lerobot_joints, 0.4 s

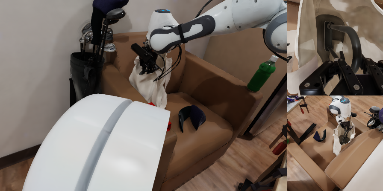R joints 7 78 -4 -43 3 131 98, 822 66 19, 17 -1 -99, 98 -5 17, 31. Camera 279 680 482, 53 -60 -60, -70 -71 9
{"j1.pos": 7.2, "j2.pos": 77.9, "j3.pos": -4.5, "j4.pos": -43.4, "j5.pos": 3.2, "j6.pos": 131.3, "j7.pos": 97.6, "grip.pos": 36}

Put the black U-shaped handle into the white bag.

{"j1.pos": 7.4, "j2.pos": 64.5, "j3.pos": -4.3, "j4.pos": -60.0, "j5.pos": 3.3, "j6.pos": 133.4, "j7.pos": 96.8, "grip.pos": 35}
